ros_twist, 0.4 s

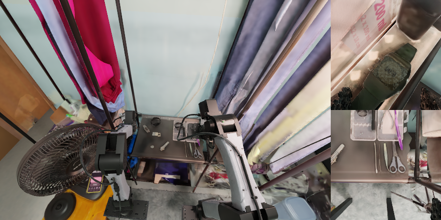R 275 -139 302, 46 -1 -89, -1 -100 1, 94. L 446 301 75, 57 39 -73, 56 -83 0, 66. Camera -108 18 843, 70 3 -72, 8 -100 4

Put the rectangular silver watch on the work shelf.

right_twist: {linear: {x: 0.000, y: 0.000, z: 0.000}, angular: {x: 0.00, y: 0.00, z: 0.00}}
right_gripper: {position: 0.094}
left_twist: {linear: {x: 0.018, y: 0.010, z: -0.020}, angular: {x: 0.00, y: 0.00, z: 0.00}}
left_gripper: {position: 0.068}
